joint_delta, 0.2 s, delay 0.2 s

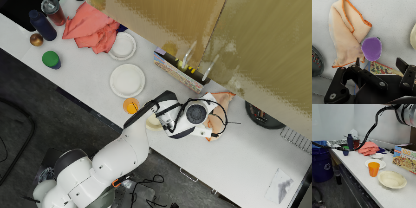R joints -31 22 -2 -105 13 141 -53, 600 -366 119, 28 -4 -96, -19 98 -9, 88. Camera 295 -286 1460, 19 7 -98, 36 -93 0

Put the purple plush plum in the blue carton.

R505500493503478495517500
